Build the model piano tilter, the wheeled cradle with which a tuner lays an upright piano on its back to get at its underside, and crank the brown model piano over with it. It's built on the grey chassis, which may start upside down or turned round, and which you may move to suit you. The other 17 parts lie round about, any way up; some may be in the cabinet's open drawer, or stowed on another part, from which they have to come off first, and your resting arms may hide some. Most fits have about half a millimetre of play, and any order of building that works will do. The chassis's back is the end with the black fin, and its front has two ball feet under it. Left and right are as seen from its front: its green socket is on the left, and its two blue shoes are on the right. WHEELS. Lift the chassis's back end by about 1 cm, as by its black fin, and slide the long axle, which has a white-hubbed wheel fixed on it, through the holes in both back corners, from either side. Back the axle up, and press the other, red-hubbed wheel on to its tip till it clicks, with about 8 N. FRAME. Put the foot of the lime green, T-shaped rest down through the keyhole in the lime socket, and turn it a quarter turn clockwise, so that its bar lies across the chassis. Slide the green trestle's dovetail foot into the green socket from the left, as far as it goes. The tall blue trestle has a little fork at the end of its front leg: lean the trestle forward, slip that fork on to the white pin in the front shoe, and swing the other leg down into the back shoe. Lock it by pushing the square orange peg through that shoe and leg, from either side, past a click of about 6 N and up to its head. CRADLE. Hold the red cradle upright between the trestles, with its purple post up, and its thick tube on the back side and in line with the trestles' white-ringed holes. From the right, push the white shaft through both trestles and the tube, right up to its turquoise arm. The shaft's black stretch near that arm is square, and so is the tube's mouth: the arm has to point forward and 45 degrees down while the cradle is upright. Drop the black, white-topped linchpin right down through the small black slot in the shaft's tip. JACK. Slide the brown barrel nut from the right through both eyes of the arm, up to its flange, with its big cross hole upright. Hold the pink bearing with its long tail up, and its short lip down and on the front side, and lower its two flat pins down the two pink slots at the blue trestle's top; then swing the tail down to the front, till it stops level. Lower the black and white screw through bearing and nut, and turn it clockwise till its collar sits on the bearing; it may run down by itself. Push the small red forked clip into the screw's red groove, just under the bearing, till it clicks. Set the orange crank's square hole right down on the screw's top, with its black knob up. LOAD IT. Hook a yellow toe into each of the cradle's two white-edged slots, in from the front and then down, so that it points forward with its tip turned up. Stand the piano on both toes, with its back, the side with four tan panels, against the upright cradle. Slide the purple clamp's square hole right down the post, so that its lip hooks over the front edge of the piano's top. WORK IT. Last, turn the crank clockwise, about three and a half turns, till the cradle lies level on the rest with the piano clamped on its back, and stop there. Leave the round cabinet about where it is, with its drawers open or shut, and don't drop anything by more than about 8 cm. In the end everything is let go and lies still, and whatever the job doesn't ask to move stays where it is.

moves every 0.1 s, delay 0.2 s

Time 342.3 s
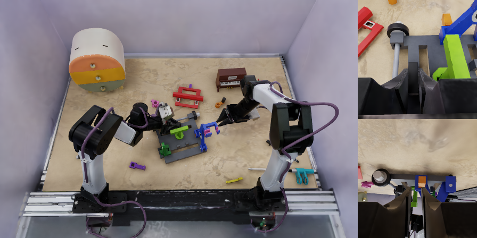C561 R542727375457590492528505404008 L502730374593524526528494404014

R480513492500495507500
R485509494499497505500
R489507493498498504500
R491508492497498504500
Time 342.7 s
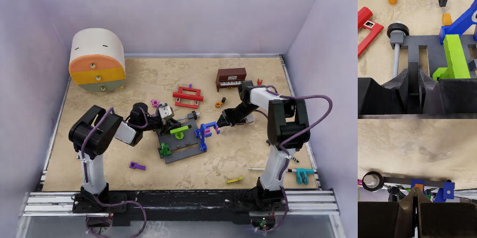C561 R538732373451587490533508406000 L502730374593524526528494404014

R491508491497498504500
R491508491497498504500
R492507491497498503500
R494504494498499502500
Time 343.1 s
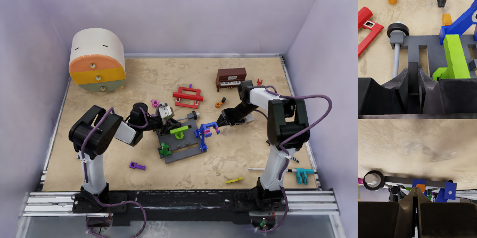C561 R538732373450586490533509406000 L502730374593524526528494404014

R497501498
hold
hold
R499500499
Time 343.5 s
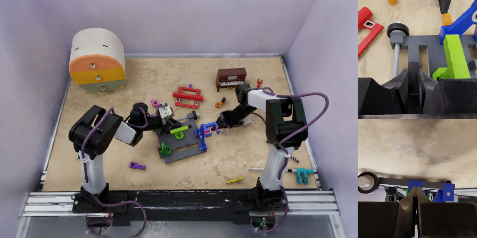C561 R536734371448585488534508406000 L502730374593524526528494404014

R498500499
R496500498
R494499498
R494498499
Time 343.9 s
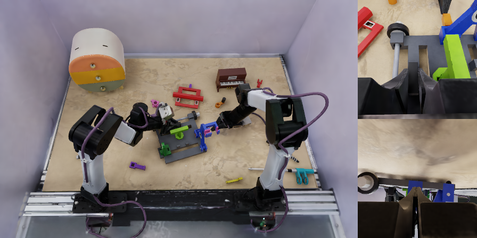C561 R535734371448584488535508407000 L502730374593524526528494404014

R495498499
R497497501
R498497502
R498496501
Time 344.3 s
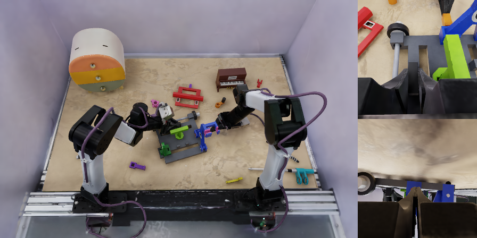C561 R534735370448584487536508407000 L502730374593524526528494404014

R499496501
R499496501
R499496501
R499496501
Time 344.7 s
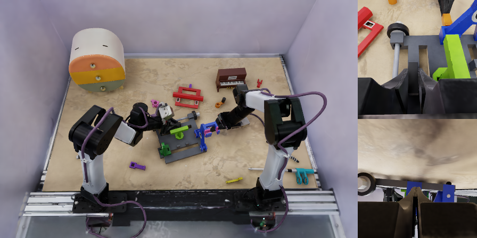C561 R534735370448584487535507407000 L502730374593524526528494404014

R499496501
R499496501
R499496501
R499497501
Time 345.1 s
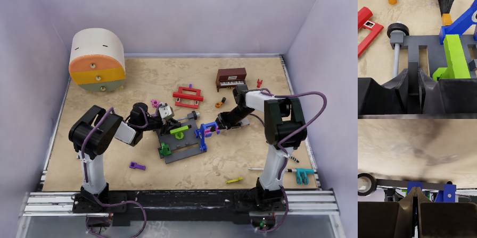C561 R534735370448584487534507406000 L502730374593524526528494404014

R500497501
R500497500
hold
hold
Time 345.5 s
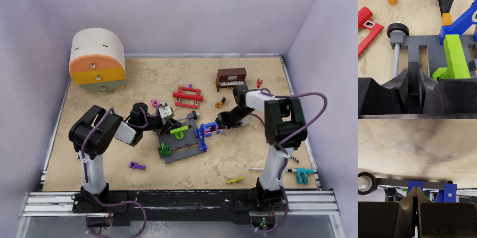C561 R533734371448585488534507406000 L502730374593524526528494404014

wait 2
R497499498499499501500 L501497502501500500490
R494497496498499503500 L503494504502500499490
R488495492497498505500 L504492505503499499490
R484492489496498506500 L505490506504499498490
R481491488496498508500 L505488507505499498490
R481490488495498508500 L506486508506499498490
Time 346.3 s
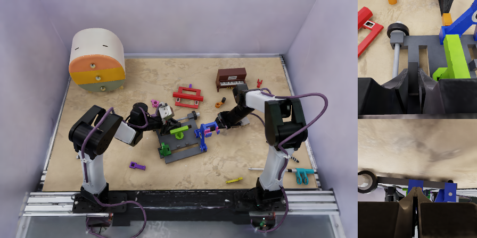C561 R533733370448585488535508406000 L502730374593524526528494404014

R483490488495499509500 L507484509506498497490
R481489487494498509500 L508483510507498497490
R479488485494498510500 L508481511508498496490
R477487484494497511500 L509479512508498496490
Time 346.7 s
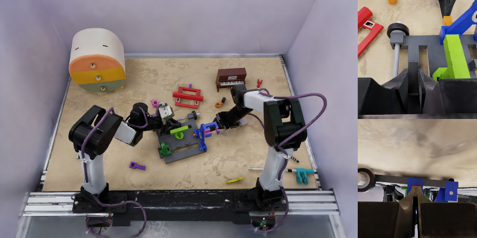C561 R531733370448584488535508407000 L502730374593524526528494404014

R474486483493497512500 L510477513509498496490
R474486483493496512500 L510477513509498496490
R474486483494496512500 L510477513509498496490
R474486483494496512500 L510477513509498496490
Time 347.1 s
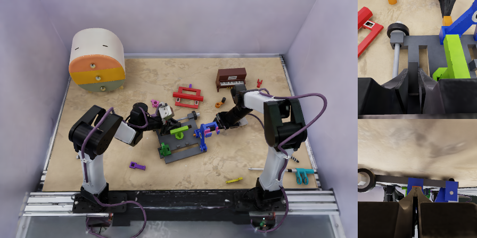C561 R531733370448584488534508406000 L502730374593524526528494404014

R475486483494496512500 L510477513509498496490
R475486483494496512500 L510477513509498496490
R474486483494496512500 L510477513509498496490
R474486483494496512500 L510477514509498496490
R475486483494496512500 L510477514509498496490
R475486483494496512500 L510477513509498496490
R482489487495497510500 L504485509506498497490
R487491490496498508500 L499492505503499499490
R489492491496498507500 L498495503
R494494494498499505500 L498495503
R498496497498499503500 L498495503
R501497498499499502500 L499495503
R503496499 L499495502
R506494500 L499495502
R507493500 L499495503
R509492501 L499495502
R510491503 L500495502
R511490505 L500495502
R510492507 L500495502
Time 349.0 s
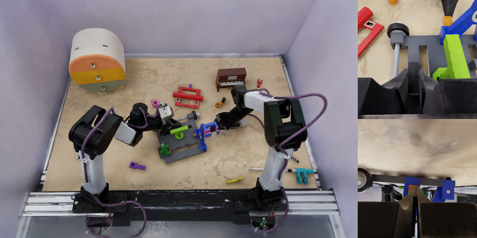C561 R532733368448584485536506407000 L502730374593524527529494404014

R509494507 L500495502
R507495507 L500495502
R506495508 L500495502
R506495508 L500496502
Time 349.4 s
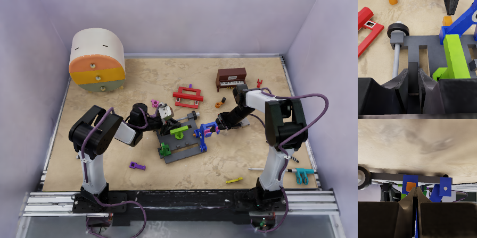C561 R533732368447583484536505407000 L502730374593524527529494404014

R506495508 L500496502
R506496507 L500496502
R504498504 L501496502
L501496502
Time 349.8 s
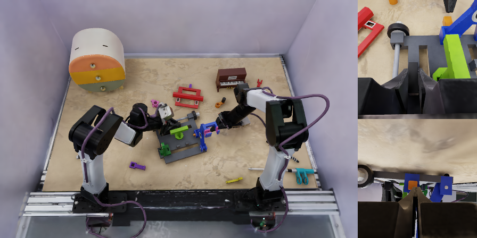C561 R534731369446583486536507407000 L502730374593524527529494404014

L501496502
L501496502
L501496501
L502498501501501500490
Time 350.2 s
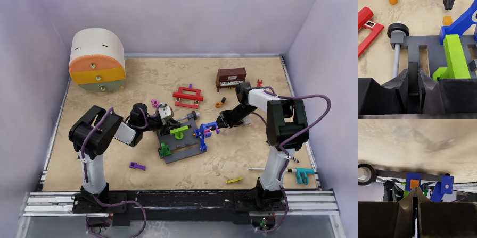C561 R535730370446583486536507407000 L502730374593524527529494404014

L503500500500501500490
L503500500500501500514
L502500500500501500514
L502500500500501500513
L501504502
L500509503498498502500
L499511503497497503500
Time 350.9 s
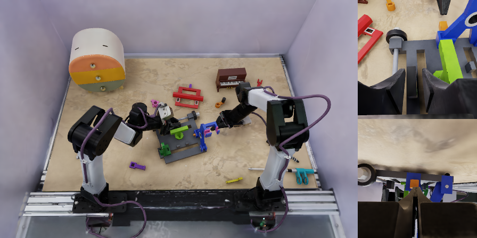C561 R535730370446583486536507407000 L503727373595521524526496403026

L499511503497497503500
L499511503497497503500
L499511503497497503500
L499510502497498502500
L499508502498498502500
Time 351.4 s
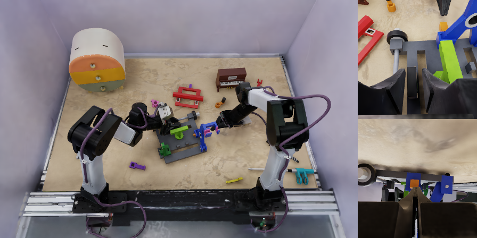C561 R535730370446583486536507407000 L503727373594521525527496404026

L500506501
L501502500
hold
hold
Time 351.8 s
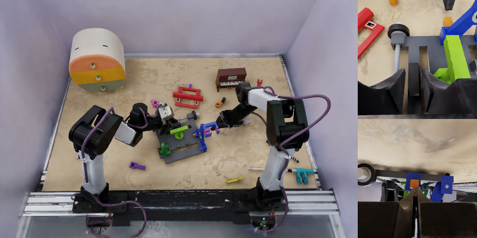C561 R535730370446583486536507407000 L502730374593524527529495405026

hold
hold
R498503500 L501499499500501499473
R497505501 L501499499500501499473
R496508501 L501499499500501499483
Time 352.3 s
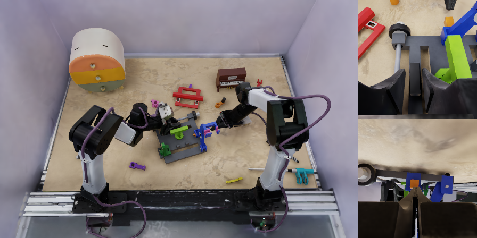C561 R535730370446583486536507407000 L502730374593524528530495405022

R497511502 L500499501501500500486
R496513501 L500499501500500500486
R494512498 L500499501500500500486
R491511496
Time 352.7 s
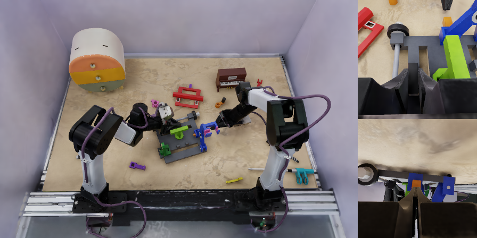C561 R534731371446583488535509407000 L502730374593523527529494404014

R492509494
R492509493
R494508493
R495508493497500500500
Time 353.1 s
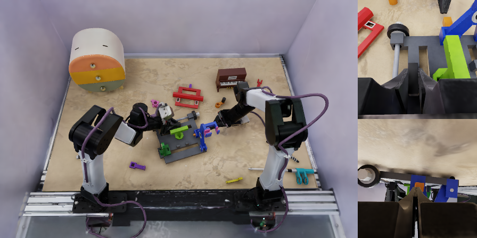C561 R533731372446583489535510407000 L502730374593523527529494404014

R496508492497500500500
R497508492497500500500
R498509492497500500500
R498509491496499499500
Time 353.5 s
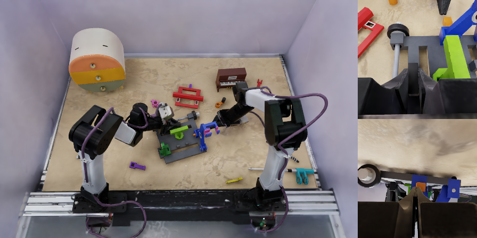C561 R532731372446583489535511407000 L502730374593523527529494404014

R498508491496499499500
R498508492496500499500
R499507493497500500500
R501505496
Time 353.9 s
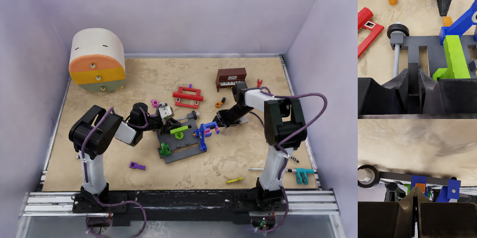C561 R531732371446583488536510407000 L502730374593524526529494404014

hold
hold
R498498499 L502496502502500499490
R496497497499499502500 L504493503503500498490
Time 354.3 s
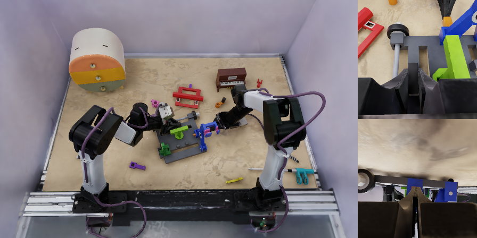C561 R531734370446583486535507407000 L502730374593524527529494404014

R492495495498499504500 L505490505504499498490
R488492492497498506500 L506487507505499497490
R482489488496497509500 L508484509507499496490
R477486485494497511500 L509481510508499496490
R477485484494496511500 L509481510508499496490
R474484483493496513500 L510477511509499495490
R471482481493496514500 L512474512510499494490
R471482481493496514500 L512474512510499494490
R469480479492495515500 L513471513511498494490
R467479478492495517500 L514469515512498493490
R466478477491495517500 L515467515512498493490
R463475475491494519500 L516464517514498492490
R460473473490494520500 L517461518515497491490
R460474473490494520500 L517461518515497491490
R460474473490494520500 L517461518515498491490
R461474473490494520500 L517461518515498491490
R461474473490494520500 L517461518515498491490
R461474473490494520500 L517461518515498491490
R461474473490494520500 L517461518515498491490
R461474473490494520500 L517461518515498491490
R461474473490494520500 L517461518515498491490
R458467474490494523500 L517461518515498491490
R454461475490494526500 L517461518515498491490
R457465468487494524500 L517461518515498491490
R459468461484494522500 L517461518515498491490
R462473458482493520500 L517461518515498491490
R465478455481493517500 L517461518515498491490
R466481458482493516500 L517461518515498491490
R467485460484494514500 L517461518515498491490
R467486467487494515500 L517461518515498491490
R467487474490495515500 L517461518515498491490
R465483481493495517500 L517461518515498491490
R462479488496495519500 L517461518515498491490
R459474490498495521500 L517461518515498491490
R457469493499495524500 L517461518515498491490
R456465490498495525500 L517461518515498491490
R454461487496495526500 L517461518515498491490
R455461481493494526500 L517461518515498491490
R455461477492494526500 L517461518515498491490
R455461474490494526500 L517461518515498491490
R456464474490494525500 L517461518515498491490
R457467474491494523500 L517461518515498491490
R458470474491494522500 L517461518515498491490
R460472474491494521500 L517461518515498491490
R460475474491494520500 L517461518515498491490
R460474474490494520500 L517461518515498491490
R460474474490494520500 L517461518515498491490
R460474474491494520500 L517461518515498491490
R460474474491494520500 L517461518515498491490
R460474474491494520500 L517461518515498491490
R460474474491494520500 L517461518515498491490
R460474474490494520500 L517461518515498491490
R460474474490494520500 L517461518515498491490
R472479480492495516500 L510468514512498493490
R481483485494497513500 L505475511510498495490
R482483486494497512500 L504476510509498495490
R488486489495497509500 L501481507507499496490
R494489492496498507500 L498485505506499497490
R498491495497499506500 L496489503505499498490
R501492496498499504500 L495491501504499498490
R500492496498499504500 L496491500504499498490
R503491498498499503500 L496491500504499498490
R505490498499498503500 L496492500504499498490
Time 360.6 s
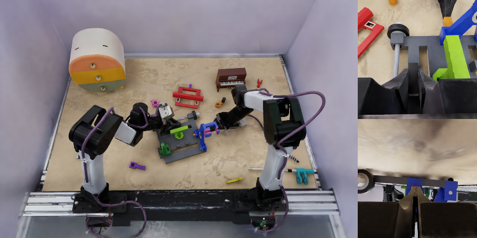C561 R531734369445582485535507406000 L502730374593524527529494404014

R506489499499498503500 L496491501504499498490
R507488501499498503500 L496491501504499498490
R509488504 L496492500504499498490
R510489506 L496492500503500499490
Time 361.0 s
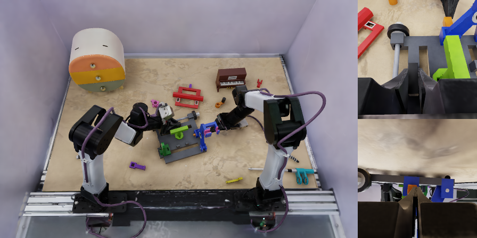C561 R532733368444581483536505407000 L502730374593524527529494404014

R509491506 L497492500
R506493505 L499492500
R505494504 L500493500
R504494505 L501493500
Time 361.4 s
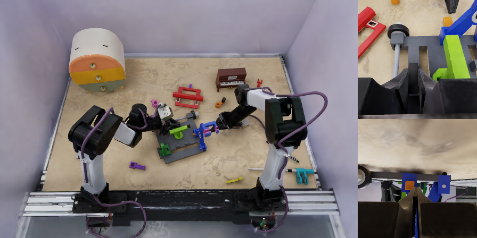C561 R533731368443580482536505407000 L501730374593523528530495405014

R504494505 L501493500
R504494506 L502493500502502498490
R503495505 L502493500502502498490
R502496503 L503494500502502498490
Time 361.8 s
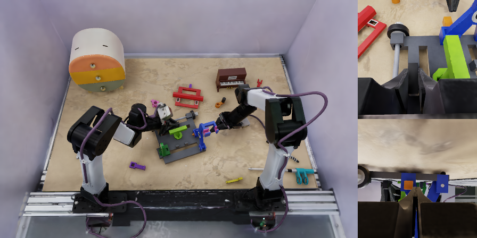C561 R534731368443580482536505407000 L501730374593524529531495405014

L503494500502501498490
L503494500502501498490
L503494501502501498490
L503497500
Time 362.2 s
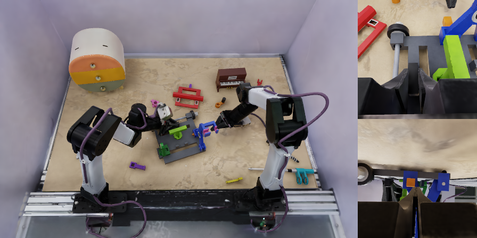C561 R534730369443580482537506407000 L501730374593524529531495405014

L503500499501501499490
L503502499
L503501499501501500514
L503502499501501500514
L503501499501501500513
L501514498496499503500
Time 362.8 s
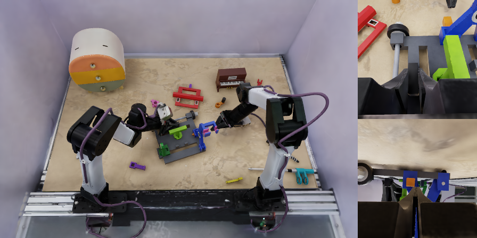C561 R534730369443580482537506407000 L501728374593522528530497405020

L498527498491496506500
L496533498489495507500
L496533498489495507500
L496532498489495507500
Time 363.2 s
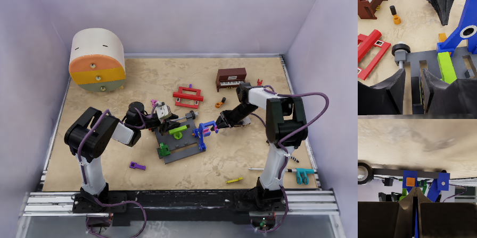C561 R534730369443580482537506407000 L502721374596514526526503403026

L497529497490496506500
L497519497492497505500
L499510497496499503500
L501503497
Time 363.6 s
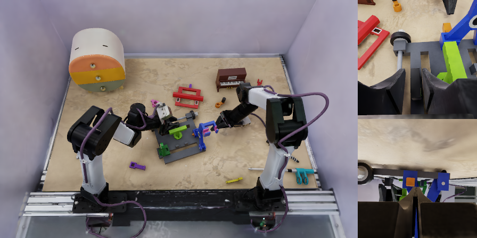C561 R534730369443580482537506407000 L501729375593521529530498405026

L502500498
L502497498
L502496499
L501496500
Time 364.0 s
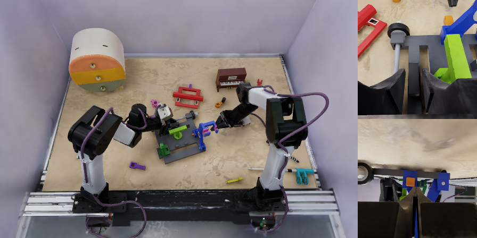C561 R534730369443580482537506407000 L501730374593524529531495405026

L501497500
L501497500
L501497500
L501497500
L501497500
L501497500
L501497500
L501497500
L501497500
L500497500
L500497500
L500498500
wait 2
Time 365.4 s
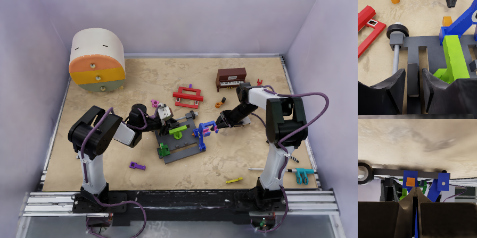C561 R534730369443580482537506407000 L501730374593524529530496405026

R503493500 L498493501
R505487500 L496488500
R506469506506495502500 L494478499
R507453509511490504500 L493473497
R499448514521480507500 L494473495497500501500
R490450515527472508500 L495476495495500502500
